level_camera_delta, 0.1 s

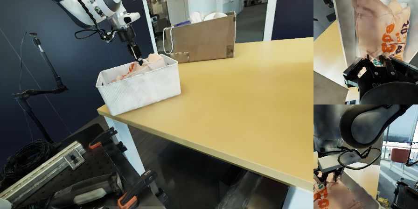R -124 171 760, 18 98 5, -36 2 93, 41. Camera 356, -11 49 87, 98 22 0

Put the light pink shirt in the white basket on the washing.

R503499498500500500460
